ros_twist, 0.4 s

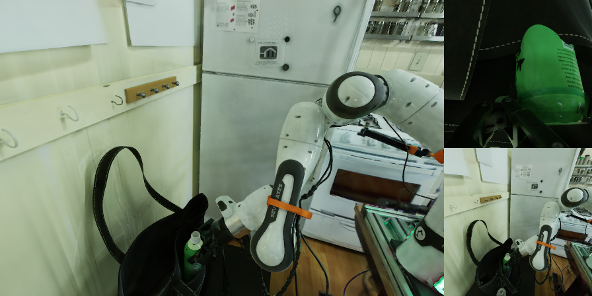R 653 107 268, 67 21 -71, -31 95 -1, 64. Camera 473 540 879, 22 -87 -45, -96 -27 7

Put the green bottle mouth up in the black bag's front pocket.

twist: {linear: {x: 0.001, y: 0.001, z: -0.003}, angular: {x: 0.00, y: 0.00, z: 0.00}}
gripper: {position: 0.024}
